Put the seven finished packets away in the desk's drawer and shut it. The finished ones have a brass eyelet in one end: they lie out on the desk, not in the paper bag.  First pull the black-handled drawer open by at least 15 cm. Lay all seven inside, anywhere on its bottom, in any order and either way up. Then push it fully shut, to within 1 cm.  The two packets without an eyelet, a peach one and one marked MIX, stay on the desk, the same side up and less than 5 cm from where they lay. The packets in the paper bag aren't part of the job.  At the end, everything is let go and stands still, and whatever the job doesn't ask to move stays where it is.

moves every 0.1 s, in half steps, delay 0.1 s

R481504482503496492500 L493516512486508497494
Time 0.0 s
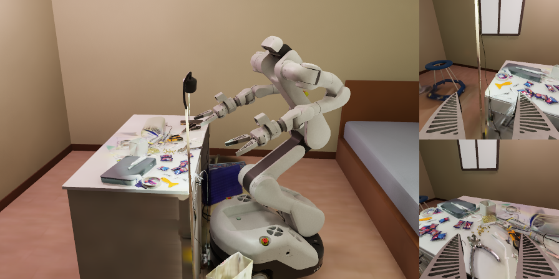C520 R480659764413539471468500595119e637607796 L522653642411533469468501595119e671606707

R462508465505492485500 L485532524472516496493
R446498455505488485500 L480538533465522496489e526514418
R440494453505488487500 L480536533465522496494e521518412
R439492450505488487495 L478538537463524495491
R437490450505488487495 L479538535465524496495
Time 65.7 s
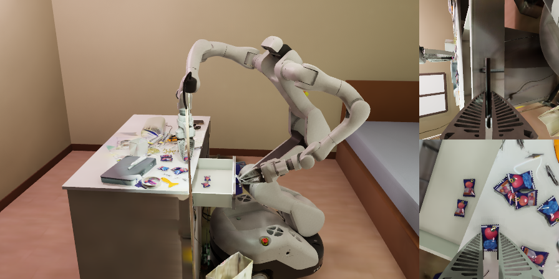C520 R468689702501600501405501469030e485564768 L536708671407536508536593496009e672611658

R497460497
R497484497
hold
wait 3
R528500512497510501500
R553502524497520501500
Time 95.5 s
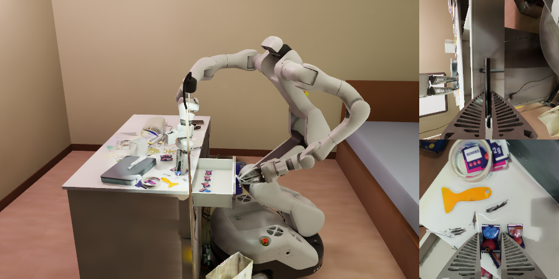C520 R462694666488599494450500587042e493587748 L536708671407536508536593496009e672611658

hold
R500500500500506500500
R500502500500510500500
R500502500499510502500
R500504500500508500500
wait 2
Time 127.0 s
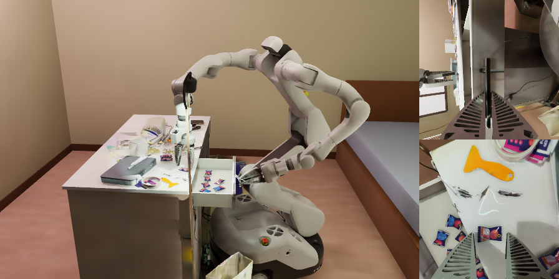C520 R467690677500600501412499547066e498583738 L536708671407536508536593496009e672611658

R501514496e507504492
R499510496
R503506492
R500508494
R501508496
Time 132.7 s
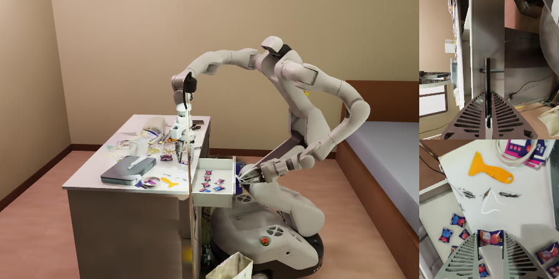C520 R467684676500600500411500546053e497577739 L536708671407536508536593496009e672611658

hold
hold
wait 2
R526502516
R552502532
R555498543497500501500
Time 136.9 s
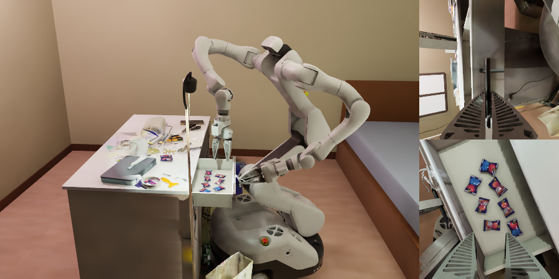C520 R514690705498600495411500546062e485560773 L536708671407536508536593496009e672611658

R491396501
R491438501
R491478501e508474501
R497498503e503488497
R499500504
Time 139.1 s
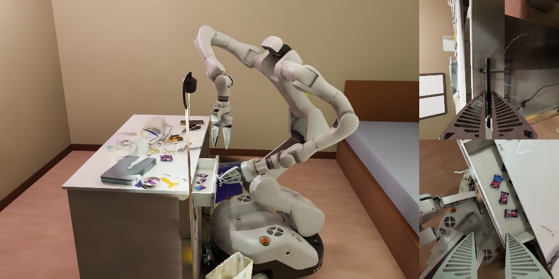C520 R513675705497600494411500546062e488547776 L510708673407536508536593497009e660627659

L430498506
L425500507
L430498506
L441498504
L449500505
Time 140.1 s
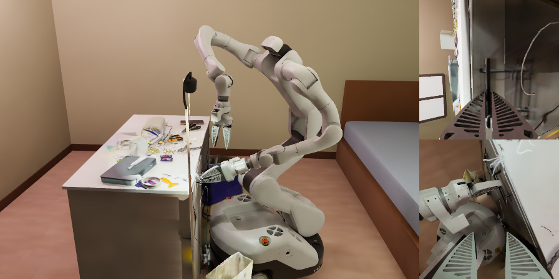C520 R513675705497600494411500546063e488547776 L487708675407536508536593497009e644640659

L496500501500500500510
L497500501500500500505
hold
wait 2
L510496497500500500506
L522492497500500500506
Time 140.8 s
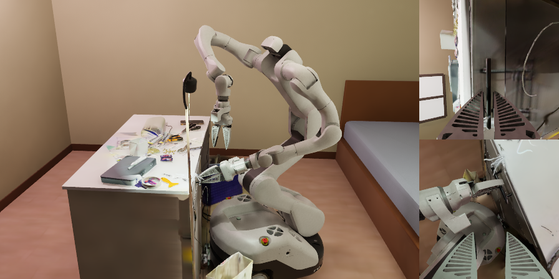C520 R513675705497600494411500546063e488547776 L486707675407536509536593497019e644640659

L539482497500500500514
L550474497500500500511
L549458499501500498510
L545448499501500498505
L538434501502500501505
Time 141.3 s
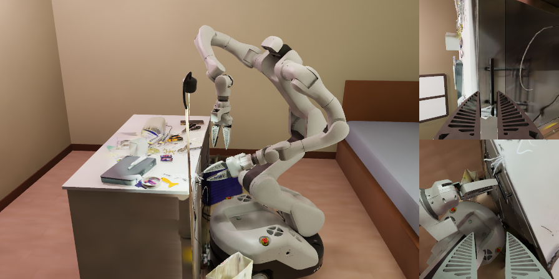C520 R513675705497600494411500546063e488547776 L495700674407536508536593496036e652635659

L536426500
L523454502
L511486504
L504502499
hold
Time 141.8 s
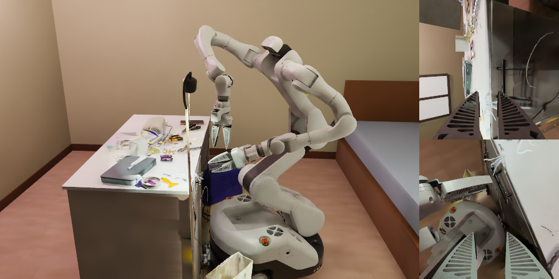C520 R513675705497600494411500546063e488547776 L500690674407536509536593496039e659628658

hold
hold
hold
hold
hold
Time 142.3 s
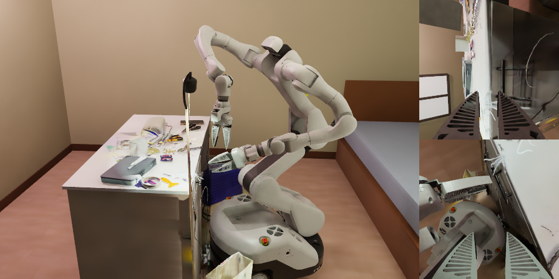C520 R513675705497600494411500546063e488547776 L500690674407536509536593496039e659628658

hold
hold
hold
hold
hold
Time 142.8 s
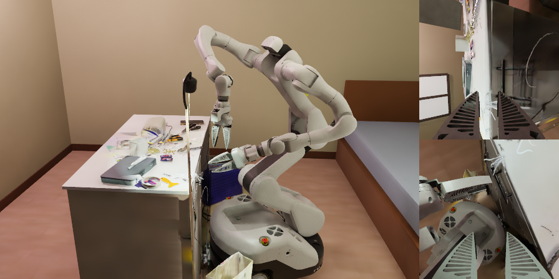C520 R513675705497600494411500546063e488547776 L500690674407536509536593496039e659628658

hold
hold
hold
hold
hold
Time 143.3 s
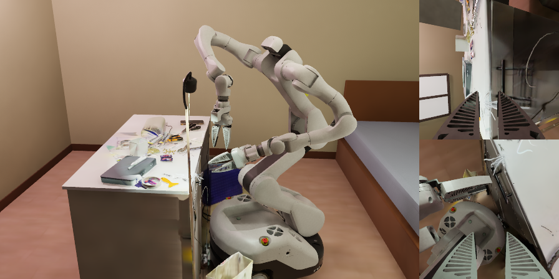C520 R513675705497600494411500546063e488547776 L500690674407536509536593496039e659628658

done
